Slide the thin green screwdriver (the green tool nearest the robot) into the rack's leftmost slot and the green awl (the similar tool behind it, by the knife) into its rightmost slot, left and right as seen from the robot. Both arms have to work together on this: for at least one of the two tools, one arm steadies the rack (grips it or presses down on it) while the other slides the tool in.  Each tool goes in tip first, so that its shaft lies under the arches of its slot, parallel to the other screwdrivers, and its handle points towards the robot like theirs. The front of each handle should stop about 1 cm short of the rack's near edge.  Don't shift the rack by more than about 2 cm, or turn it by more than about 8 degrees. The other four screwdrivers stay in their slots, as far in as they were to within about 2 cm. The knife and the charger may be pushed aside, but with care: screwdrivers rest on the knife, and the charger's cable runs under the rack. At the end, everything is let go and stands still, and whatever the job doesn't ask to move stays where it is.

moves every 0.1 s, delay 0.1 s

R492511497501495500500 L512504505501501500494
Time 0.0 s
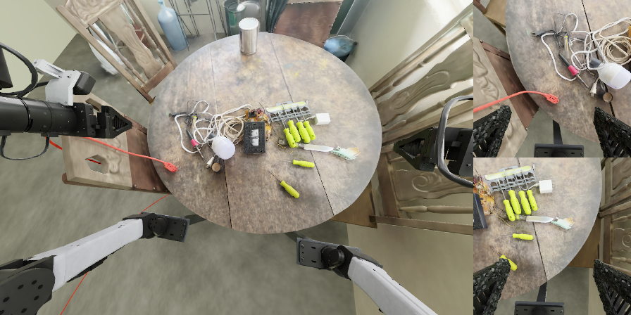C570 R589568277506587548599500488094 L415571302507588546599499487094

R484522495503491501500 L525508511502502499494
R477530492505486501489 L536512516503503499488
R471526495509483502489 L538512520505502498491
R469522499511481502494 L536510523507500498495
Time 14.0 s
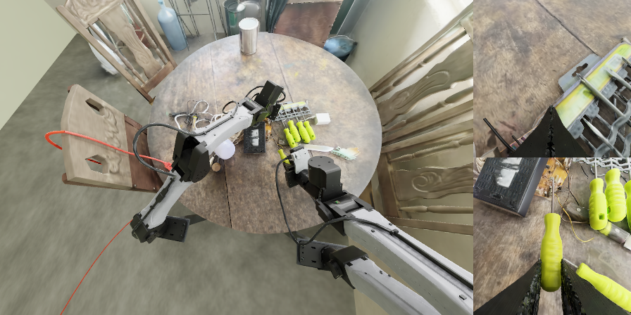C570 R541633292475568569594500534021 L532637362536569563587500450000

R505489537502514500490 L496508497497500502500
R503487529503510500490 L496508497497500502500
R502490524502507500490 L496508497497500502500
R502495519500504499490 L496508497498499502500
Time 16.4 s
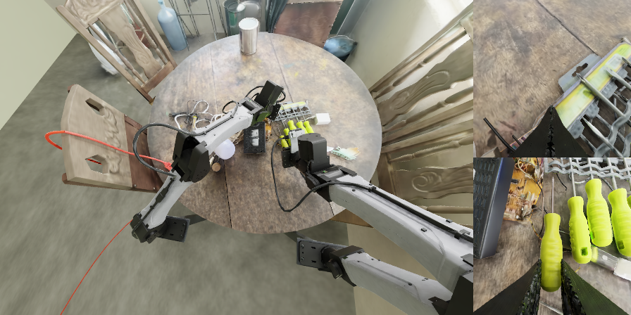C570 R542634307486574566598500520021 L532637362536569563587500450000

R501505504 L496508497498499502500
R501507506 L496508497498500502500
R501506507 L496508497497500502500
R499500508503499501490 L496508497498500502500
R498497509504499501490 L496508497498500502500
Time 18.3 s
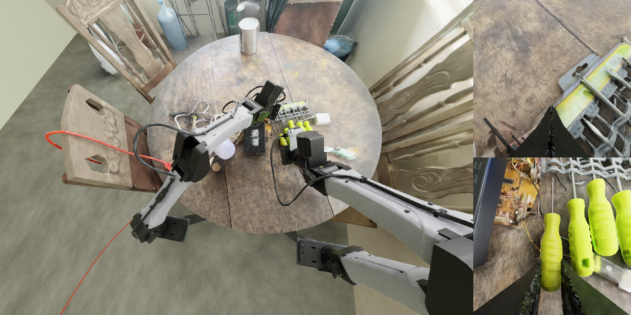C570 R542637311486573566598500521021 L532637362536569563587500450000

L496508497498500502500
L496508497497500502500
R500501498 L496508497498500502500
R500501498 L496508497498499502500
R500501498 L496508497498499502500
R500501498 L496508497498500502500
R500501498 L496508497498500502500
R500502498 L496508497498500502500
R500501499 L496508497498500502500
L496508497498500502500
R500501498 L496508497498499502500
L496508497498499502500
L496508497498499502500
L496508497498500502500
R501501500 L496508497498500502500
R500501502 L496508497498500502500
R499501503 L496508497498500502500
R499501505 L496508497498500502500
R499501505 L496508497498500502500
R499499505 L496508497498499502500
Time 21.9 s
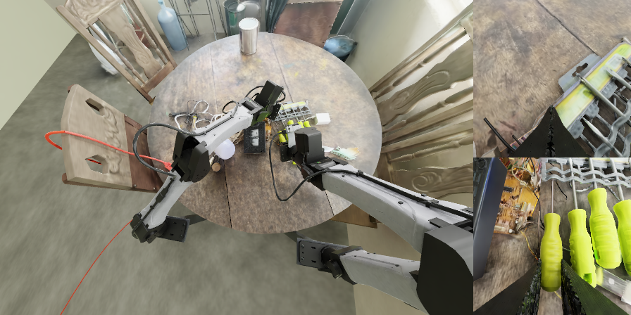C570 R541637315486573567598500521021 L532637362536569563587500450000

R497500513 L496508497498499502500
R498501514502502500490 L496508497498499502500
R498501515503502501490 L496508497498500502500
R498500515504502501490 L496508497498500502500
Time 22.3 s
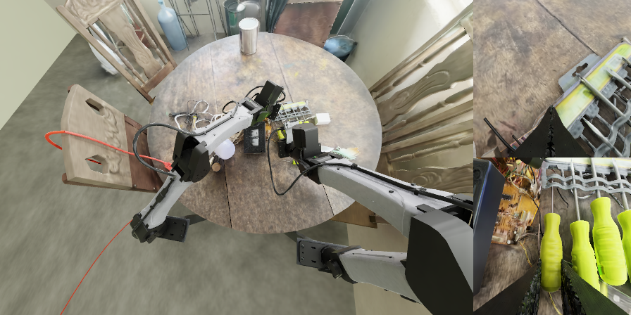C570 R540637318486573567598500521021 L532637362536569563587500450000

R499500515504502501490 L496508497498500502500
R500499512504502501490 L496508497498500502500
R500499511504502501490 L496508497498500502500
R500498511503502500490 L496508497498499502500
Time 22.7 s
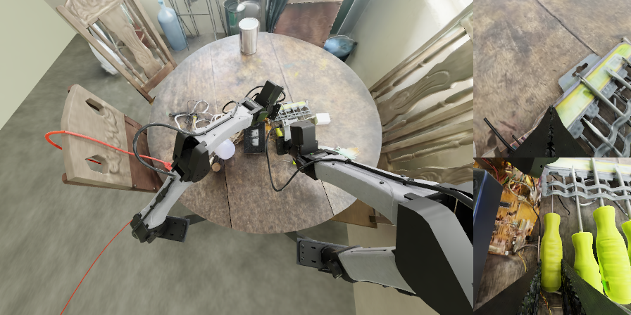C570 R539638322486572568598500521021 L532637362536569563587500450000

R499498510503502500490 L496508497498499502500
R499499511503502500490 L496508497498500502500
R500499511503502501490 L496508497498500502500
R502499509503502501490 L496508497498500502500
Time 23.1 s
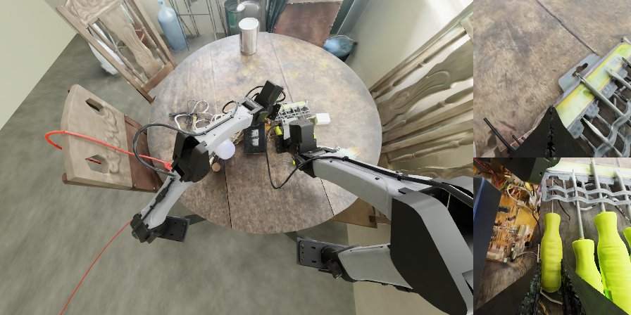C570 R539638324486571569598500521021 L532637362536569563587500450000

R501499507503502501490 L496508497498500502500
R501499505503501500490 L497508496498500502500
R501499505503501501490 L496508497498500502500
R501499505503502501490 L496508497498500502500
R501499505503501500490 L496508497498499502500
R501499505503501500490 L496508497498499502500
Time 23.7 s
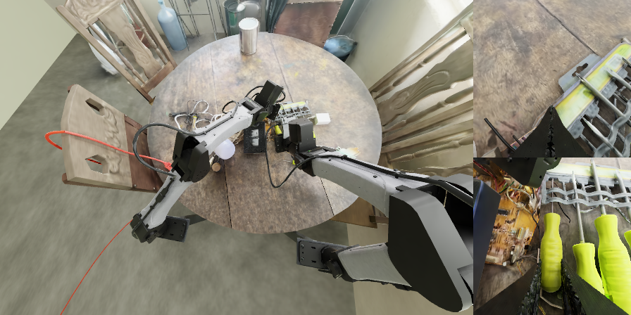C570 R539638325486571569598500521021 L532637362536569563587500450000

R501499505503501500490 L497508496498500502500
R501499504 L497508496498500502500
R501499504 L498508496498500502500
R502499500 L498508496498500502500
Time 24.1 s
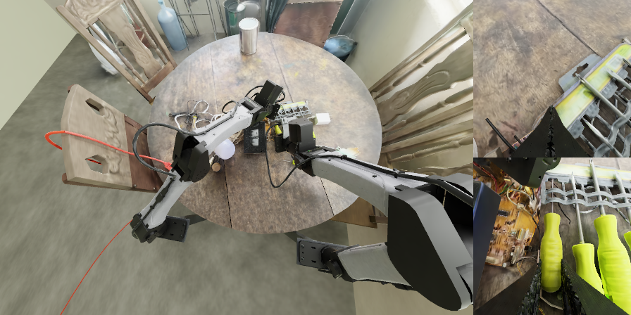C570 R538638325485571569598500521021 L532637362536569563587500450000

R503499496 L498508495498500502500
R503499494 L498508495498500502500
R504499492 L498508495498500502500
R504499493 L498508495498500502500
R504498494 L498509495498500502500
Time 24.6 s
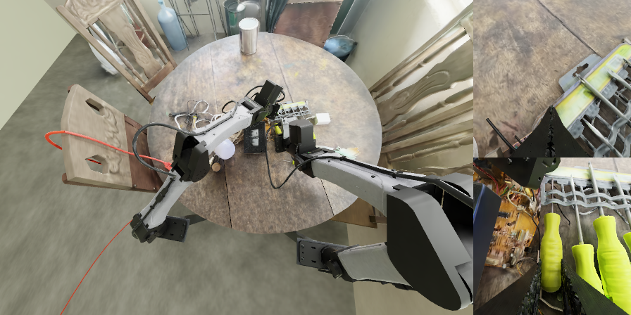C570 R538638325485569571598500521021 L532637362536569563587500450000

R503498495 L498508495498500502500
R503498497 L498508495498500502500
R502498499 L498508495498500502500
R502498501 L498508495498500502500
R501498502 L498508495498500502500
R501498504 L498508495498500502500
R501498504 L498508495498500502500
R502498502 L498508495498500502500
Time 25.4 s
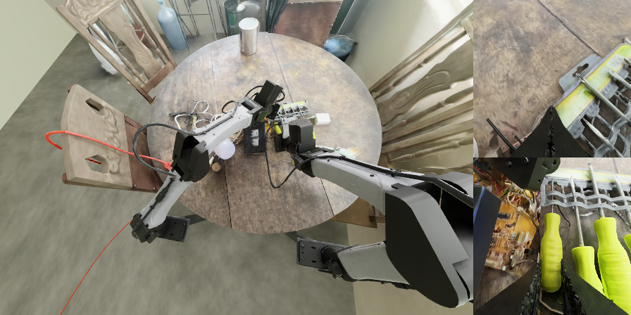C570 R538638326485569571598500521021 L532637362536569563587500450000

R502497500 L498508495498500502500
R502497500 L498508495498500502500
R502497500 L498508495498500502500
R502497500 L498508495498500502500
R502497500 L498508495498500502500
R502498499 L498508495498500502500
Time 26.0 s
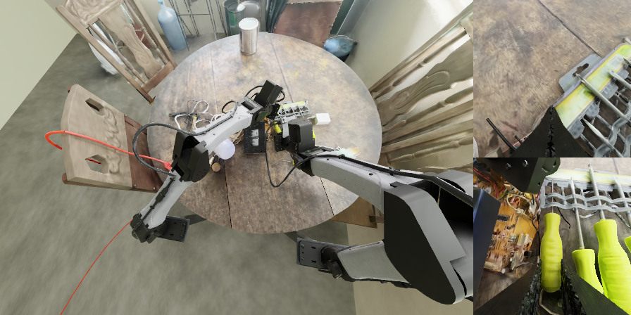C570 R538638326485569571598500520021 L532637362536569563587500450000

R502498499 L499508495498500502500
R501498499 L498508495498500502500
R501498499 L498508495498500502500
R501498499 L498508495498500502500
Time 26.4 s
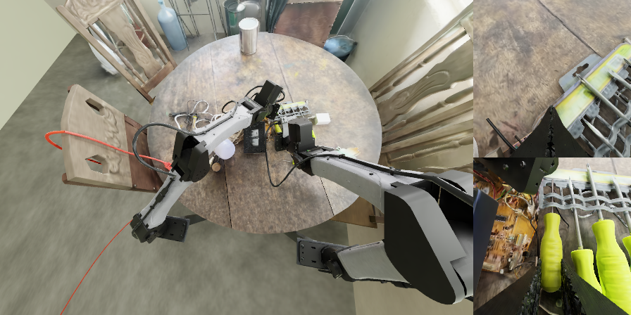C570 R539638327486569571598499520021 L532637362536569563587500450000

R500498499 L498508495498500502500
R500498499 L498508495498500502500
R500498500 L498508495498500502500
R500497500 L498508495498500502500
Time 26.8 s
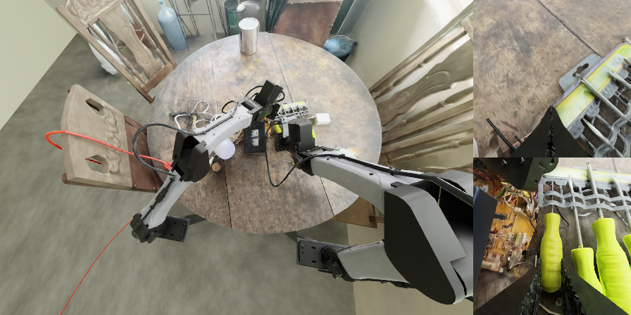C570 R539638326486570571598499520021 L532637362536569563587500450000

R500497500 L499508495498500502500
R500497500 L498508495498500502500
R500497500 L498508495498500502500
R500497500 L498508495498500502500
R500498500 L498508495498500502500
L498508495498500502500
L498508495498500502500
L498508495498500502500
R500499500500500501514 L498508495498500502500
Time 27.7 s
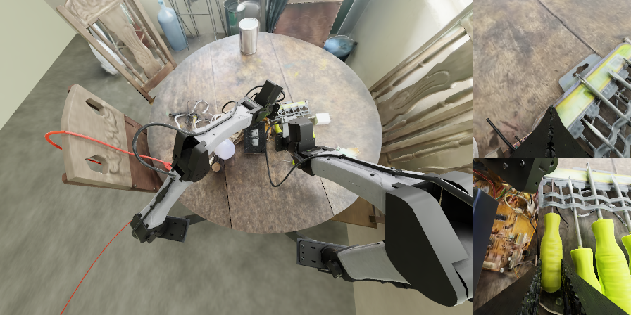C570 R539638326486569571598499520021 L532637362536569563587500450000

R500499500500500501508 L498508495498500502500
R500499500500500501505 L498508495498500502500
L498508495498500502500
R499503499 L498508495498500502500
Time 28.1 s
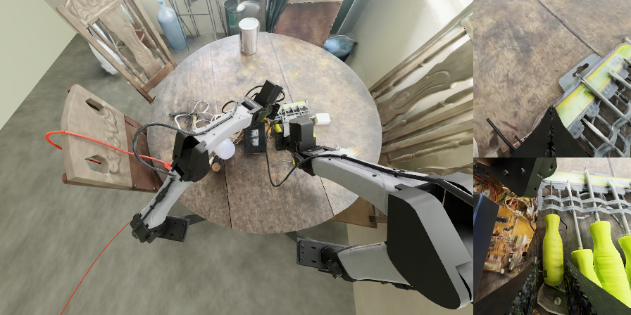C570 R539637327486569571598499519030 L532637362536569563587500450000

R499503499 L498508495498500502500
R499503499 L499508495498500502500
R499492498 L499508495498500502500
R499480496 L498508495498500502500
R502466497498501499500 L498508495498500502500
R505454500498502498500 L498508495498500502500
R518465507494506495490 L499508495498500502500
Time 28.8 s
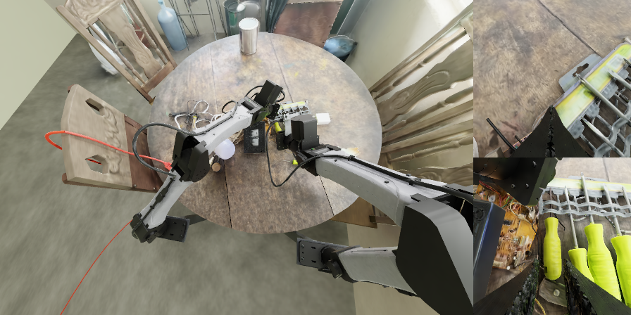C570 R539631326486569571598500519030 L532637362536569563587500450000

R532484510489510491490 L498508495498500502500
R537505507485511490495 L498508495498500502500
R542518505482512488492 L499508495498500502500
R543529505479512486492 L499508495498500502500
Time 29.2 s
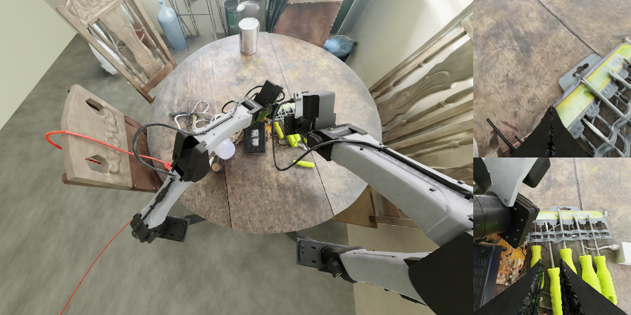C570 R546616333494569572599497511019 L532637362536569563587500450000

R539532503479511487495 L498508495498500502500
R540532504481510487495 L498508495498500502500
R542532503481510487495 L498508495498500502500
R542532505482510487500 L498508495498500502500
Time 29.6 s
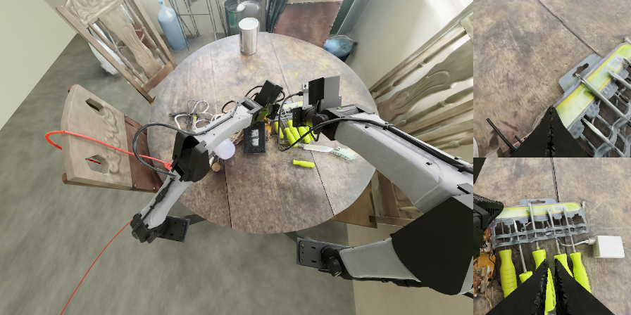C570 R557619337508578562600490500009 L532637362536569563587500450000

R533530501484507489500 L499508495498500502500
R528530497485506490493 L498508495498500502500
R523529496486504491493 L498508495498500502500
R522528499487504491500 L499508495498500502500
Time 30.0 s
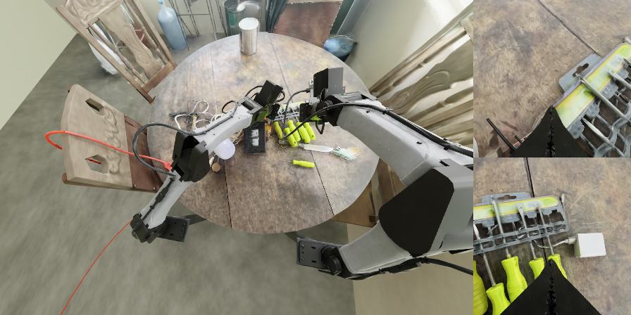C570 R567622341518582554598484492000 L532637362536569563587500450000

R522527498488504491500 L498508495498500502500
R519526497488503492500 L498508495498500502500
R516525496489502493500 L499508495498500502500
R514524496489501493500 L499508495498500502500
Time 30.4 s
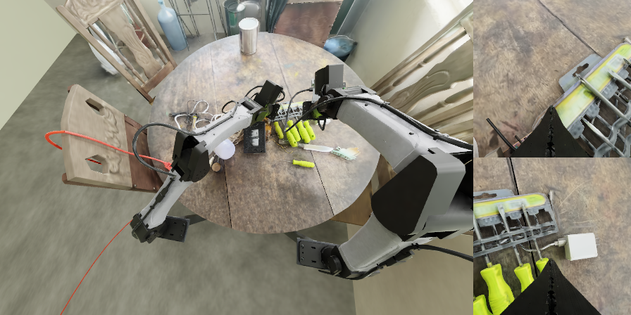C570 R572625343524584549597480488000 L532637362536569563587500450000

R514524495489501493500 L498508495498500502500
R514524496490501493500 L498508495498500502500
R514524496490501494500 L499508495498500502500
R511523494490501494500 L499508495498500502500
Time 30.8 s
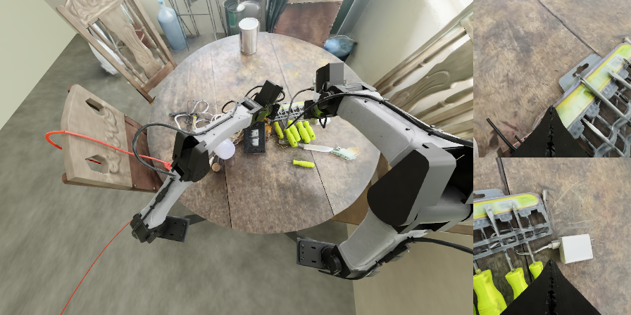C570 R575626344526584547596477487000 L532637362536569563587500450000

R509522494491500495500 L498508495498500502500
R506521493491500495500 L499508495498500502500
R505521493492499495500 L498508495498500502500
R505521493492499495500 L498508495498500502500
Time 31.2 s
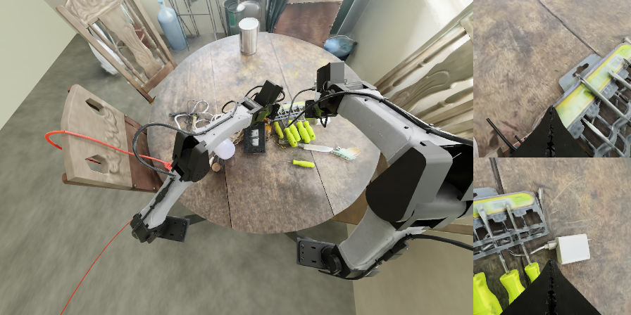C570 R576626344528585545596476486000 L532637362536569563587500450000

R505521493492499496500 L499508495498500502500
R504519494493499496500 L498508495498500502500
R502512495495499498500 L498508495498500502500
R501503498 L499508495498500502500
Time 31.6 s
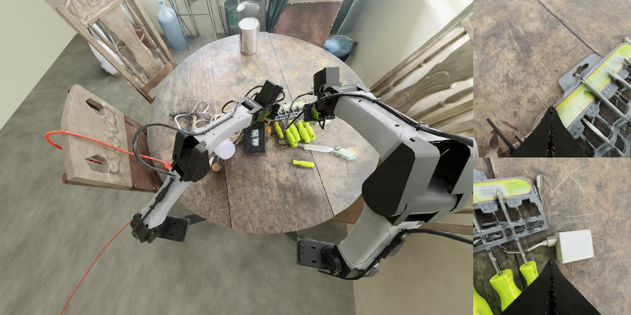C570 R577631342530587540595473488000 L532637362536569563587500450000

R500498500 L498508495498500502500
R500497501 L498508495498500502500
R500498501 L498508495498500502500
R500498501 L498508495498500502500
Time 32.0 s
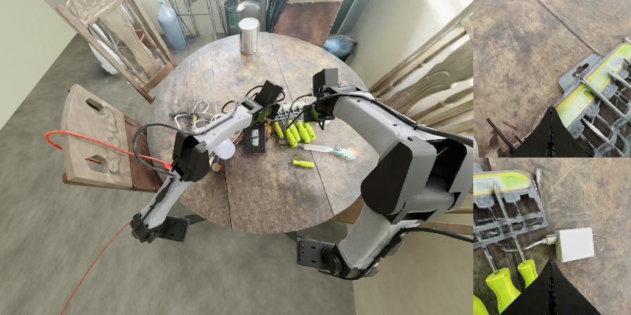C570 R577632342530587539595472489000 L532637362536569563587500450000

R500498501 L499508495498500502500
L498508495498500502500
L499508495498500502500
L498508495498500502500
R500505501 L499508495498500502500
R501510501500501500500 L499508495498500502500
R501519502 L498508495498500502500
R502528504500502500500 L499508495498500502500
R502527503 L499508495498500502500
R502525502 L498508495498500502500
R502520501 L498508495498500502500
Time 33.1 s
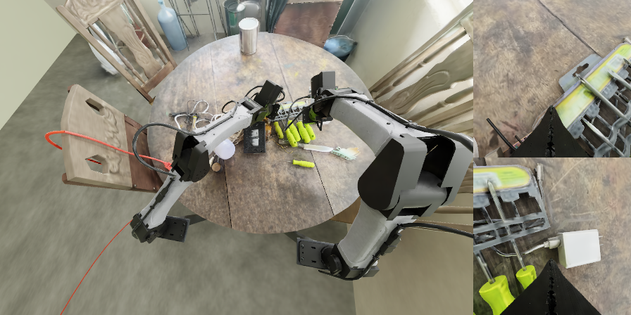C570 R577636343530587538595472489000 L532637362536569563587500450000

R505516502 L498508495498500502500
R508516502 L498508495498500502500
R512516501 L498508495498500502500
R512515501 L499508495498500502500
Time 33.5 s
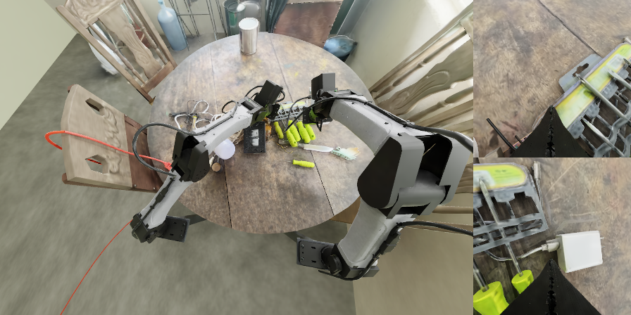C570 R579637344531587539595472487000 L532637362536569563587500450000

R511514501 L498508495498500502500
R506513501 L499508495498500502500
R504513501 L499508495498500502500
R505513502 L499508495498500502500
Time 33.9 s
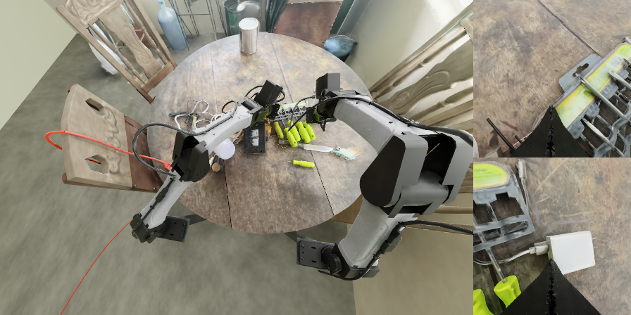C570 R582637344532587539595471486000 L532637362536569563587500450000

R508513502 L498508495498500502500
R509513502 L498508495498500502500
R507512502 L499508495498500502500
R504511502 L499508495498500502500
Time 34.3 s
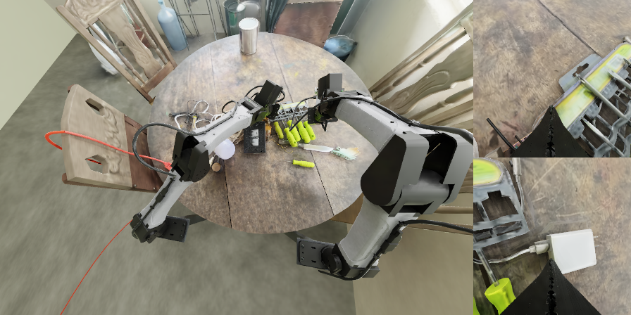C570 R584638344532587538595471487000 L532637362536569563587500450000

R501510502 L498508495498500502500
R500510502 L498508495498500502500
R500509502 L499508495498500502500
R500508500 L499508495498500502500
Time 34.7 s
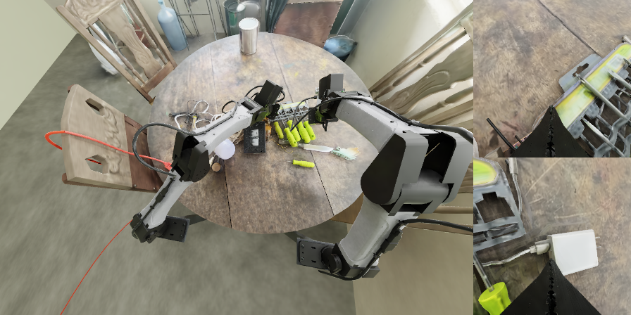C570 R585639345532587539595471487000 L532637362536569563587500450000

R500505499 L498508495498500502500
R499503498 L498508495498500502500
L498508495498500502500
L499508495498500502500
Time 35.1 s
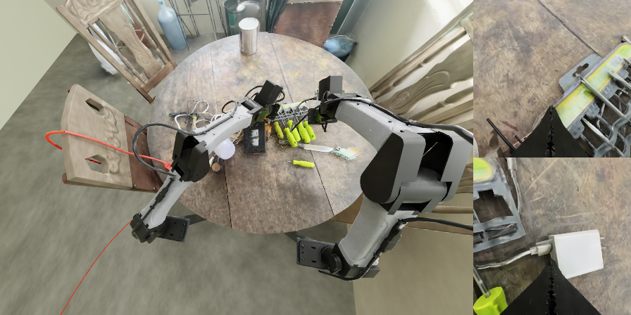C570 R585640345531587539595472487000 L532637362536569563587500450000

L498508495498500502500
L499508495498500502500
R498490499 L498508495498500502500
R497480499 L499508495498500502500
R494465497 L499508495498500502500
R492450496 L498508495498500502500
R489445493502495501514 L498508495498500502500
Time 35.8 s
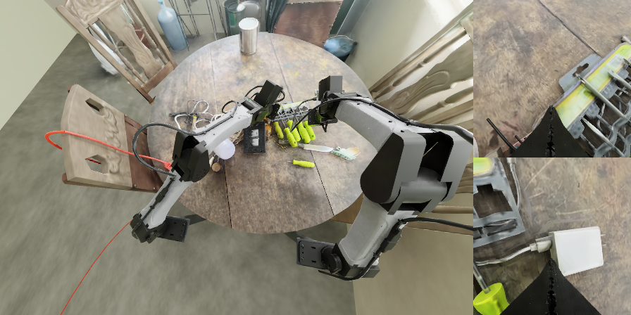C570 R585640344531588537595472488000 L532637362536569563587500450000

R487446487504491503506 L499508495498500502500
R486454480504484505505 L499508495498500502500
R483463476504478507500 L499508495498500502500
R483473477505475508505 L499508495498500502500
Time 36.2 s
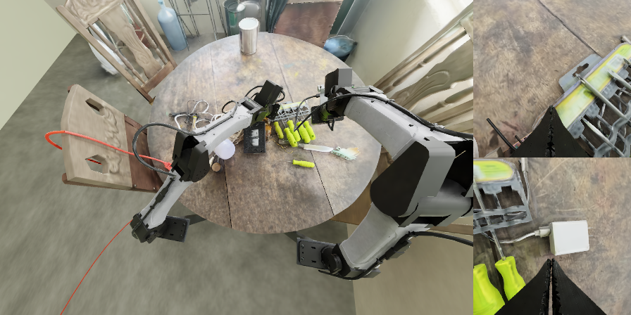C570 R583632339525589539597474496005 L532637362536569563587500450000

R484478480507473509500 L498508495498500502500
R483477482509472509506 L498508495498500502500
R480475485511471510505 L499508495498500502500
R478473486512471510507 L498508495498500502500
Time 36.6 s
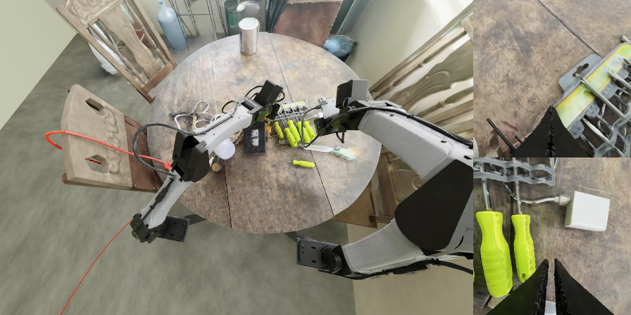C570 R581633328509591540597483518011 L532637362536569563587500450000

R478473487512470510505 L499508495498500502500
R478474485511470510507 L499508495498500502500
R478475483511470510505 L498508495498500502500
R477477481510470510506 L498508495498500502500
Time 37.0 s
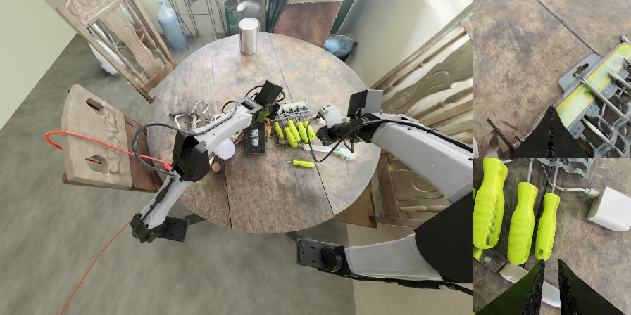C570 R577633320490590543591491541019 L532637362536569563587500450000

R477477479510469510500 L499508495498500502500
R476478478510469511506 L498508495498500502500
R476480473509469511505 L498508495498500502500
R475481469507469512507 L498508495498500502500
